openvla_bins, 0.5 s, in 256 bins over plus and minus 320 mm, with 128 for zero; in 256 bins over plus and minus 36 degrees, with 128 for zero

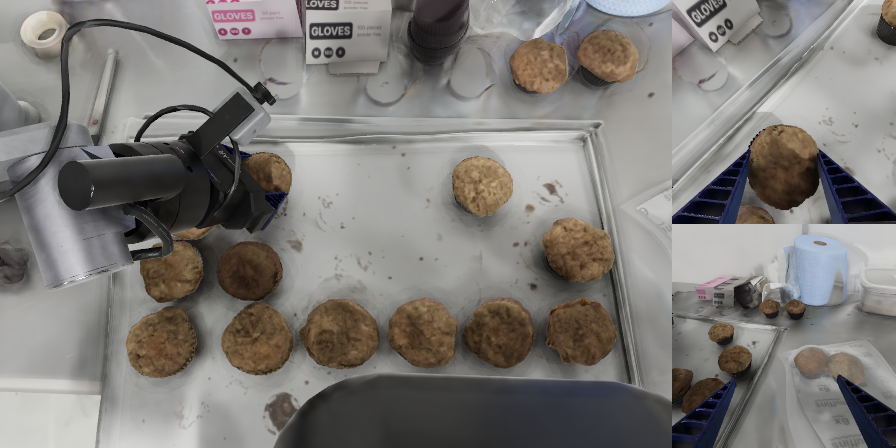R 450 84 533, -33 -76 56, 94 -30 14, 103. L -86 -58 697, 47 -18 86, 68 70 -23, 64. Camera 698, 0 -32 -95

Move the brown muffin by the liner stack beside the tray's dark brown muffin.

128 128 128 128 128 128 255 128 129 131 128 128 128 186
